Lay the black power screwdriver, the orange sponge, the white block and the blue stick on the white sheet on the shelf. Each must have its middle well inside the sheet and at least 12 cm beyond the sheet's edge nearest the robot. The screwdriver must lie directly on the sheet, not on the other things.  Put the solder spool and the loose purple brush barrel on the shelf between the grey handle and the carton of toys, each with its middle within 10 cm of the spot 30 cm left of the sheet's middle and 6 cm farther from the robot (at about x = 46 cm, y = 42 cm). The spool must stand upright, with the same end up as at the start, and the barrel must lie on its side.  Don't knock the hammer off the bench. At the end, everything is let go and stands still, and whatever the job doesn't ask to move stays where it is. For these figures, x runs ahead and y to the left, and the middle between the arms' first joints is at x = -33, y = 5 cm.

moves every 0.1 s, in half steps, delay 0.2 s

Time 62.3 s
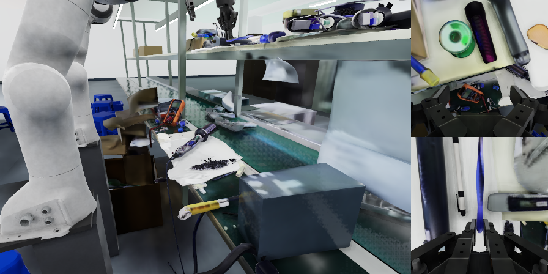C520 R525481499516599506544498410010e442455408 L483451584524597504515500401085e378447531

R493518528
R491514528
R491510528
R491508528
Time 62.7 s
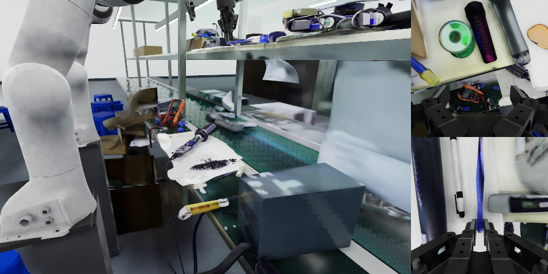C520 R526483499515599505544498410010e443456408 L483451584524597504515500401085e378447531

R491508526
R491508526
R491508524
R495506516
R500504508
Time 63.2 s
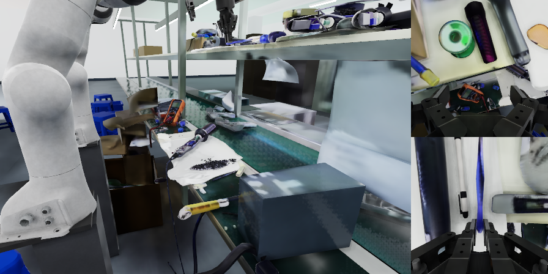C520 R525484501515599505544498410010e443456409 L483451584524597504515500401085e378447531

hold
hold
hold
hold
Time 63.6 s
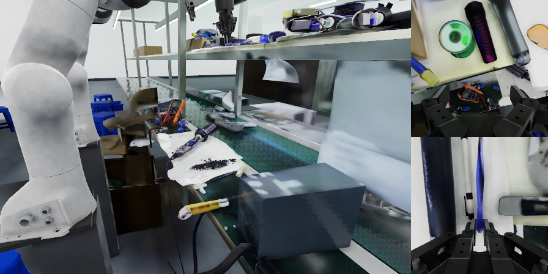C520 R524485502514599506545499411010e444458411 L483451584524597504515500401085e378447531

hold
hold
hold
R498500498500500502514
R498500498500500502513
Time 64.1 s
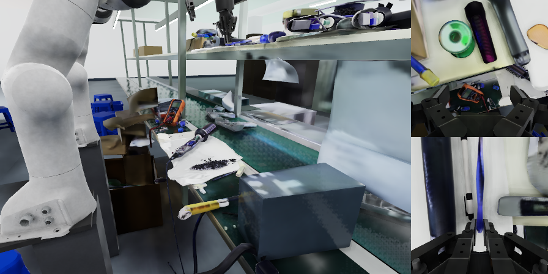C520 R525484502514599506545499411010e444458411 L483451584524597504515500401085e378447531

R498500498500500500512
hold
R490460486504498496500
R479422471506496490500
